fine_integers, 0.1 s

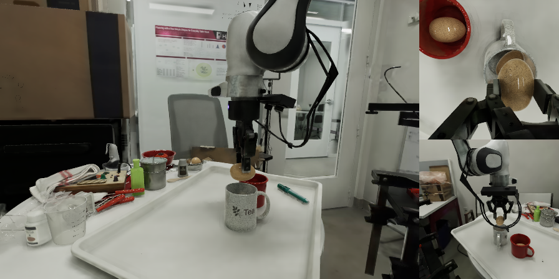R 503 -34 160, -4 -1 -100, -54 84 1, 43. Camera 349 492 326, 42 -89 -18, -90 -43 1
50324,-3371,15974,8746,-29781,-26,4308

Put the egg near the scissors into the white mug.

50673,-3247,15964,8349,-30280,-94,284
